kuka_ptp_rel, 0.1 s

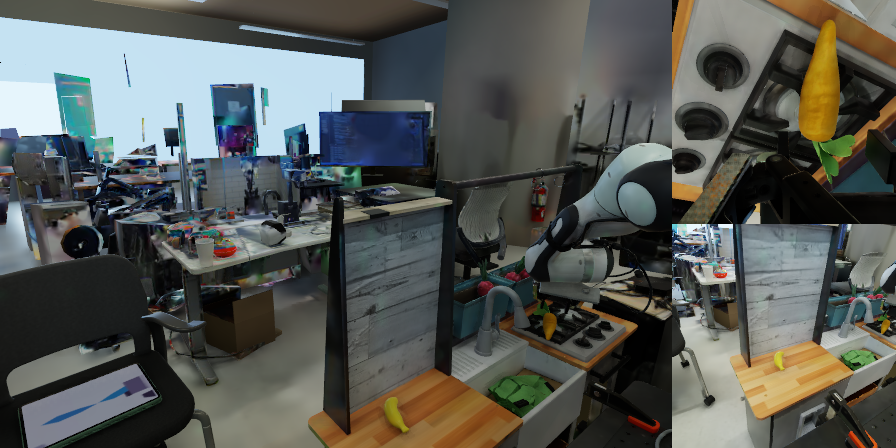R joints -24 73 -19 -69 23 163 13, 631 -516 108, 23 -33 -91, 86 51 3, 57. Camera 115 603 636, 81 -53 -25, -54 -84 0

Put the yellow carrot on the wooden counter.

PTP_REL {A1 -0.27, A2 1.28, A3 -0.15, A4 1.77, A5 -0.09, A6 -0.56, A7 0.39}
GRIP(56.8)
